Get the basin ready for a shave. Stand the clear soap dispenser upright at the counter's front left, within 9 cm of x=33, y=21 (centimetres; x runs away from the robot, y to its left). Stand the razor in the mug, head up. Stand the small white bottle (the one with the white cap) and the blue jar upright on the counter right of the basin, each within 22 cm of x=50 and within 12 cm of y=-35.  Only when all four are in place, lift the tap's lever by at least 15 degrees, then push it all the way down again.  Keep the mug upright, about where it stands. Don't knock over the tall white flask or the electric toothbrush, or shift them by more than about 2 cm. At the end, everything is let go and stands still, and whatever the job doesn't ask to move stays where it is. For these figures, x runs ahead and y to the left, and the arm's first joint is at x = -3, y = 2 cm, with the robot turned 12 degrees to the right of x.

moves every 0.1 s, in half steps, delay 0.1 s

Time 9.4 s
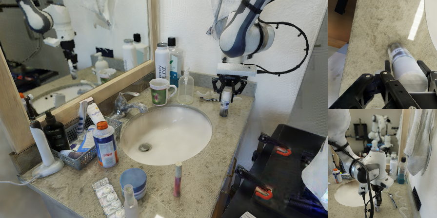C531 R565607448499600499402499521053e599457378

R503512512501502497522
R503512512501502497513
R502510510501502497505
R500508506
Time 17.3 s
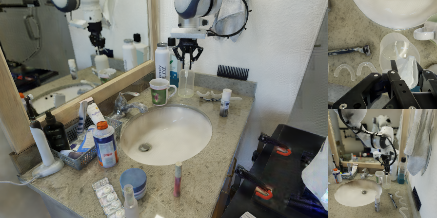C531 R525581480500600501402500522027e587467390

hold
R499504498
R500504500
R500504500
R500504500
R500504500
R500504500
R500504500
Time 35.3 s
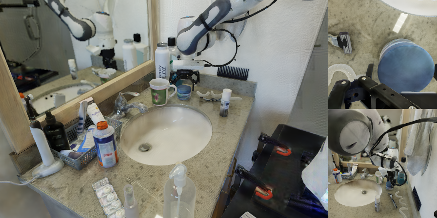C531 R524618492499600498400499505088e588493413

R499532513
R498524512
R499514507
R500502506
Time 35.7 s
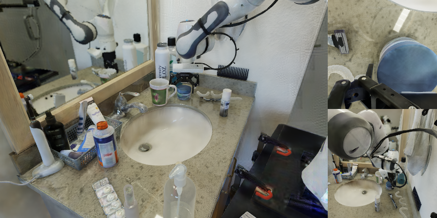C531 R523623493499600499400499505088e587495413

R502496504
R503492501
R504494498
R504496494
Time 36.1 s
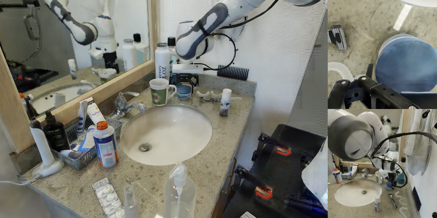C531 R523622494499600500400499504088e587496414

R504496494
R504496494
R504496494
R504496494
R504496494
R510468483
R517438473
R519408473499498498500
R522388474497494497500
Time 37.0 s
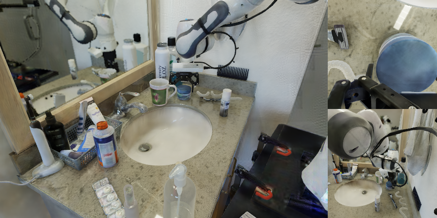C531 R523618494500600501400500504088e588493412

R522400476491474493500
R521420478485454491500
R528442469480440489500
R533454465478432489500
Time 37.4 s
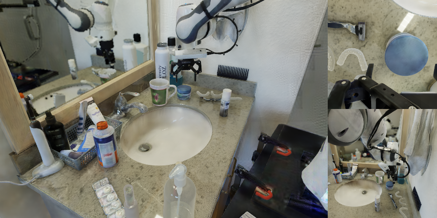C531 R526605492505600499400505492088e590486409

R538462465478430489500
R539464469478428489500
R541470472480426489500
R539476475480426489500
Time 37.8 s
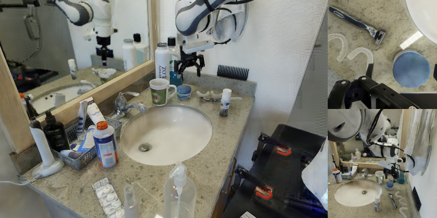C531 R533599486515598491412510454088e591483407

R541486479480426489460
R542494481478426488460
R545504484478426488460e497498499
R544512486478426489460e497500499
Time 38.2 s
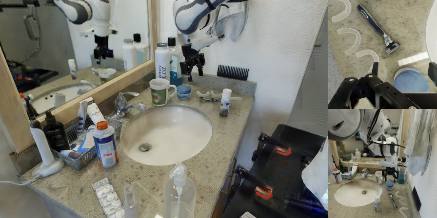C531 R539598483527596490434510425066e592482407

R547524489478426489460
R551532492479426487467
R551538492479426485476
R547542494479426485485
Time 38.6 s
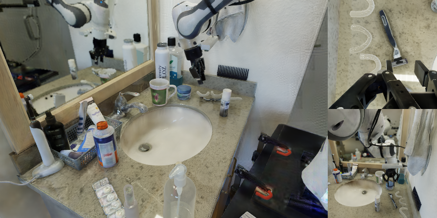C531 R546600483535593492461507408035e592482407

R543552493483444490494
R539562495487462495500
R525550498492478501500
R510536503493488505500
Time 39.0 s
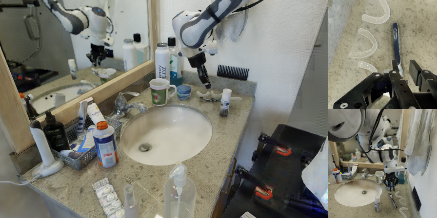C531 R554607481544589496486502401024e592483408

R498522505496492506500
R492512506497492508500
R490510506497494508500
R490510506499494507500
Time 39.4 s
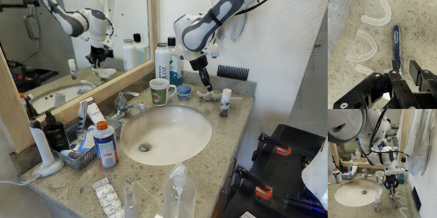C531 R555609481544590496488501401024e592484408

R493510505498496505500
R496510502
R497508499
R497506499
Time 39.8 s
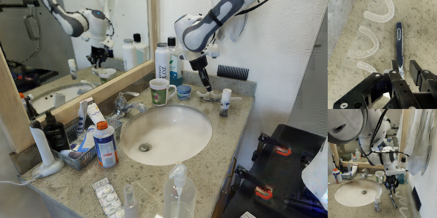C531 R554610482543590496490500400024e592484408

R497502497
R497500499
R497498499
R497498499
R497498499
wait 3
R507520497
R517542495
R526560494
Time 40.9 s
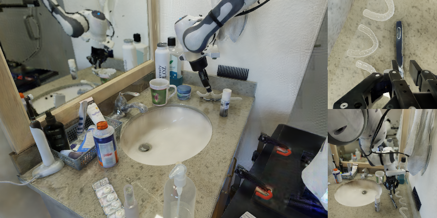C531 R554611481542591495490499401024e593485409

R533572495
R530562499
R524548501
R517530504
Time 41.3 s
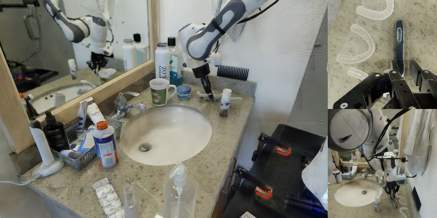C531 R558621480541591493490497401024e594488411

R512518504506500498500
R510512504507500497500
R512510504507500495500
R512510504507500495476
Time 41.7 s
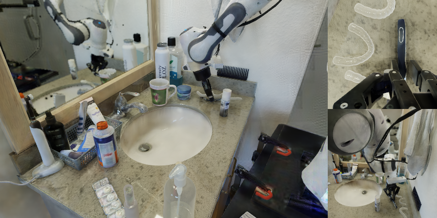C531 R558622480540591493490497401024e594489412

R510508504505500496476
R510506504505500496479
R510506503505500496487
R510506503505500496487
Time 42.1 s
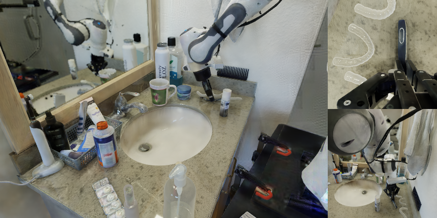C531 R559623480541591493490497401013e594489412

R508506503505500496487
R504506500
R504506498
R504506498
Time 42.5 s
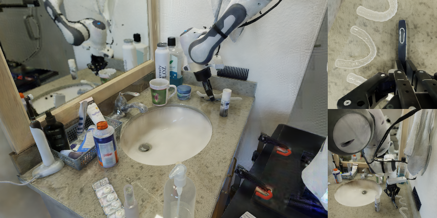C531 R559623481542591495490499401013e594489412

R504506498
R503506497
R503506497
R503506497
R503506497
R496486491
R491468484
R480450493
R470434501
R475438502
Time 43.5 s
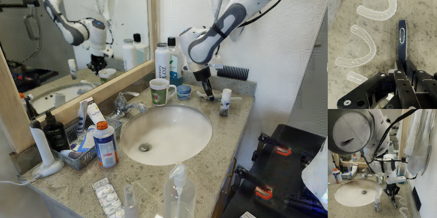C531 R558621481542591496491500400013e594489412

R482448499
R491462493
R496472491495504498490
R495474489495504498490
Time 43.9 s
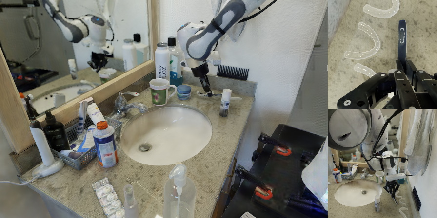C531 R556617482542591498492502400013e593487410

R495476489495504498490
R495476493
R496482495
R497488499
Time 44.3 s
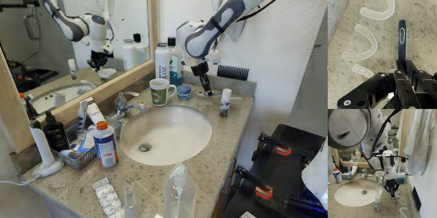C531 R556615481542591496489500401013e593486410

hold
hold
R503504501
R503504501
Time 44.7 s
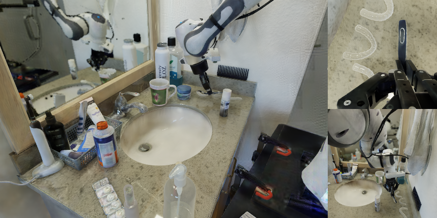C531 R555614481543590495490500401013e593486410

R503504501
R503504501
R503504501
R503504501
R501504502
R500504500
R500504500
R498504501
R483478485502502510490
R467452468503502518490
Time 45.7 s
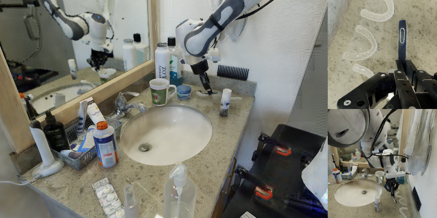C531 R555614481542590495489499401013e593484409

R437416457509504533490
R418384447514506544490
R409364442517508551490
R410358438517508551490
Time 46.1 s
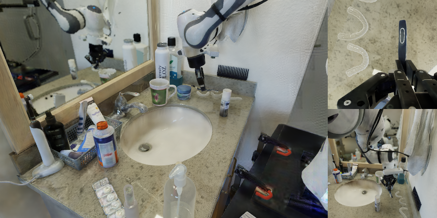C531 R541602477522597496485500401013e597477403

R406364446519508551490
R402374456519508551490
R387388473520508554490
R378398487519508557490
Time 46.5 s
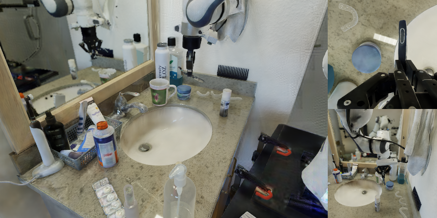C531 R522583472493600503480502402013e601466393

R371416508520510559490
R367430522518510560490e500500500
R364456537518510560490e496524532
R359478545516510560490
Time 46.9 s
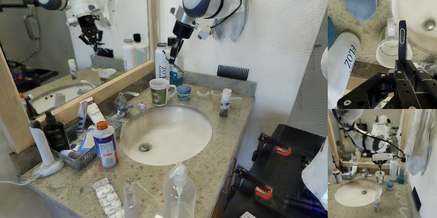C531 R502570475463592514474504404013e602465391

R383516537511508547490
R407548527506504534490
R439544521502502521490
R460526519503500512490
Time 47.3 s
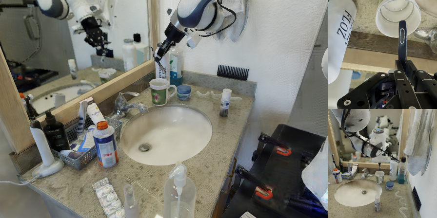C531 R490573478448583519470502405013e601469397

R474506515505500507490
R481492512506500504490
R484488509
R485490506
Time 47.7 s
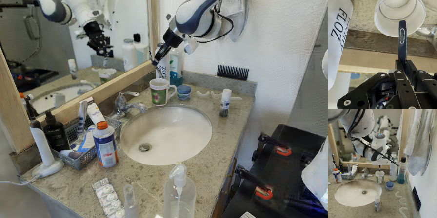C531 R487575479445581519469501405013e600473401

R489494505
R494498502
hold
hold
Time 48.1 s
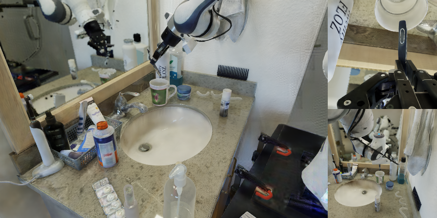C531 R486574480444581520470503405013e599473401

hold
hold
hold
hold
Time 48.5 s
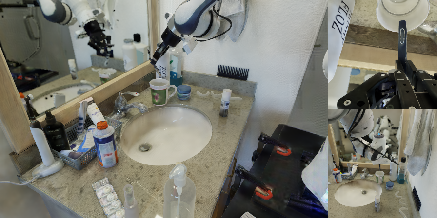C531 R486575480445581520470503405013e599473401

R503522497502500499490
R505546496504498498490
R507568495
R507582491
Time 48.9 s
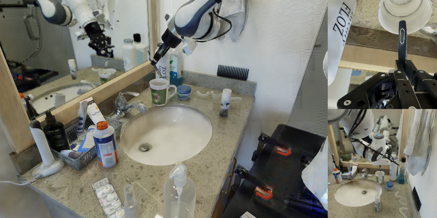C531 R487578480445581522470505405013e598475402

R505588491
R505588491
R504580494
R504572494
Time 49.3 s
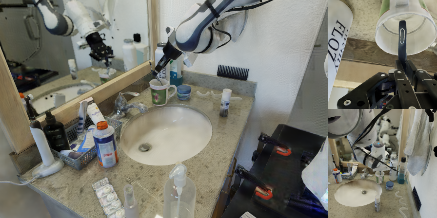C531 R488591479445581521470505405013e596480406

R501556497
R499542498
R498526501
R497516503
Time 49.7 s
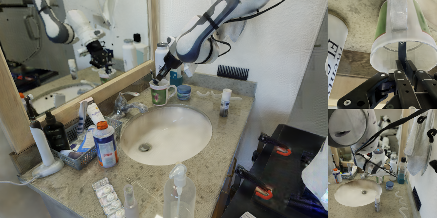C531 R488599478445581521470504405013e595484409

R498508505504496498514
R498506505504496498512
R497504503504496498512
R497504503
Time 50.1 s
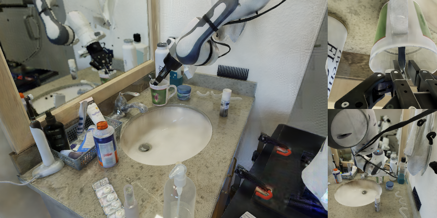C531 R488600479445581521470505405024e594485409

R499504503
R499504503
R501504502
hold
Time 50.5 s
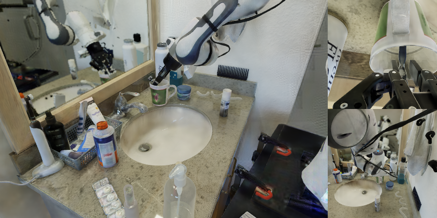C531 R488600479446581522471506405024e594485409

hold
hold
hold
hold
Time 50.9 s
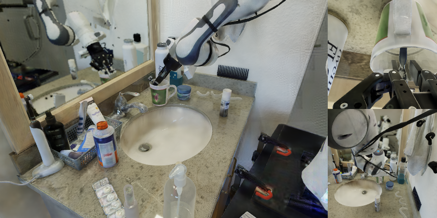C531 R488600479445581522472506404024e594485409

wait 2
R513478495
R528456489
R541428472
R555406456497502497500
R535404416493508488500
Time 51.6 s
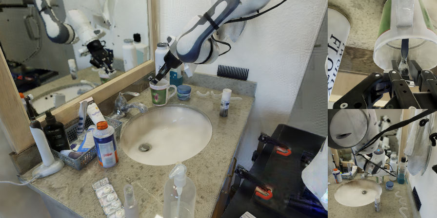C531 R489594479443579523471506405024e596481407

R512414383486512477500
R477436354482518471539
R456450345480522467539
R450476352480526467536
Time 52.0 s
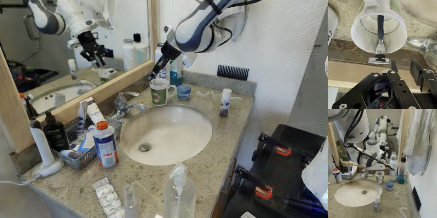C531 R483585464451585519468503405036e592471396

R450494363481528469527
R454526389484528472519
R457554416485526474510
R472566458490518480500
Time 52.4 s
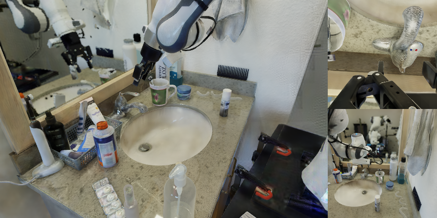C531 R471586443463592516459500409063e579467385

R483570490494514485500
R495568513496510491500
R498564520497508493500
R500542515498506494500
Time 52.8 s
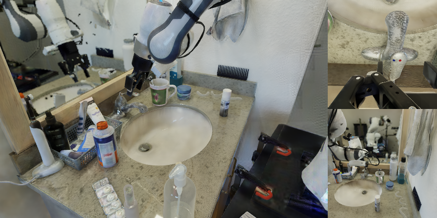C531 R468595441468593516455500410063e572470384

R499524509498506496500
R500510504
R503504503
R505502502
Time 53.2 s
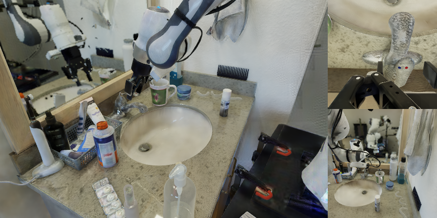C531 R467597442468594515455500411063e570473386

R507504501
R509504501
R506504500
R506504498
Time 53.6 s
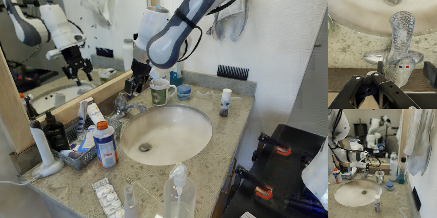C531 R467597443469594516453500412063e570473386

R506502498
hold
hold
hold
